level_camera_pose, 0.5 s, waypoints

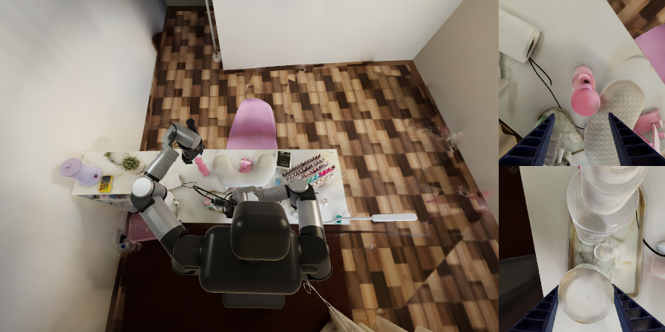R -133 1159 212, -38 92 7, 18 0 98, 60. L -306 994 456, -12 99 11, 65 0 76, 66. Camera 1234, -1 92 38, 100 1 0
R467790303462592507518500598060 L424748364488599511565500576066

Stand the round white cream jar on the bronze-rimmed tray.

R467790303462592507518500598047 L423749366487599511566500575067
